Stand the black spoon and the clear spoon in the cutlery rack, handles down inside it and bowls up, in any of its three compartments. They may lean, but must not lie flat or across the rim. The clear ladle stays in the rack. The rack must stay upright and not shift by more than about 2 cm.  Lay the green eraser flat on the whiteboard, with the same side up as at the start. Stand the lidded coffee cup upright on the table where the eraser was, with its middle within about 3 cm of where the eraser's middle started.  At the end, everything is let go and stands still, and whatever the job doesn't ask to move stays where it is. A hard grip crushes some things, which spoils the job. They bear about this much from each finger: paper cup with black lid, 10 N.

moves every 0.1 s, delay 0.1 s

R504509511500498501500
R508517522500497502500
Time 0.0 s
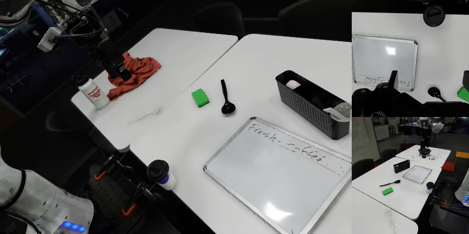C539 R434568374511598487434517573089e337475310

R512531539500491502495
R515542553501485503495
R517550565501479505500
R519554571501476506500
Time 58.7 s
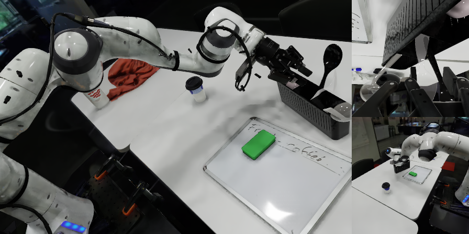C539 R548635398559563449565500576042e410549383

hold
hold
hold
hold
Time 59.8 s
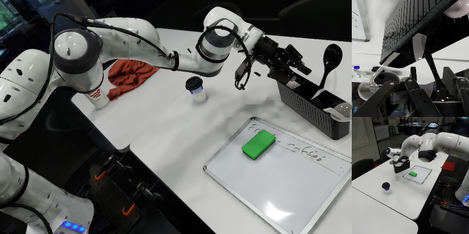C539 R548633400561562450564501577042e409549384

R471471513500502501540
R473467506501503502540
R477467499501504502540
R480469495500504502536
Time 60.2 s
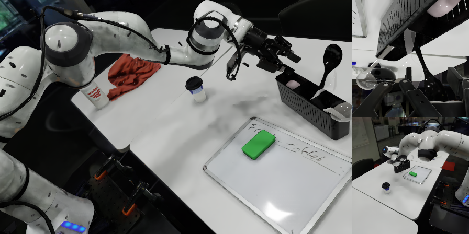C539 R544626407563561451562500579058e404544387

R482479492500504503527
R484488491499503503518
R485494490499503503509
R486498491499503503500
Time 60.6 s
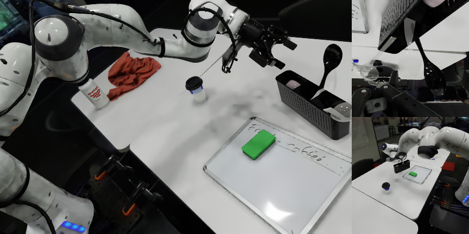C539 R543620408562562451563498578089e402540388

R486498492499503503500
R487497493499502502500
R488497494499502502500
R490497495
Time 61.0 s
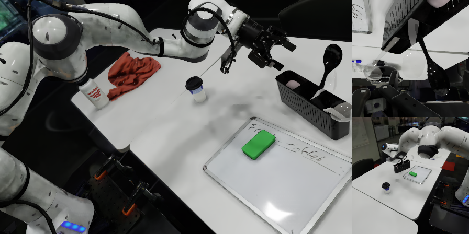C539 R541620407560562450564500577089e401538388

R494499496
R498500498
hold
R502501500
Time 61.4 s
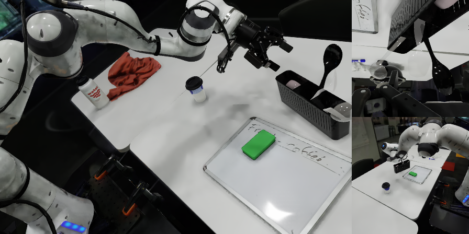C539 R539619406559562449564502576089e400536389

R503501500
R503501501
R503501501
R503501501
R503501501
R503501501
